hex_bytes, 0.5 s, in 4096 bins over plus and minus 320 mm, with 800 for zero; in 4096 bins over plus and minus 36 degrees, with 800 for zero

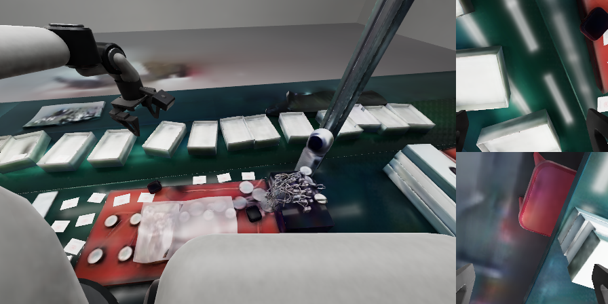R 619 302 49, 0 100 0, -42 0 91, 88. L -247 305 420, 0 100 0, -30 0 -95, 89. Base. Camera 519, -1 72 70, 100 1 0

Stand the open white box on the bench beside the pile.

80080080080080080000180080080080080080002583B85B800
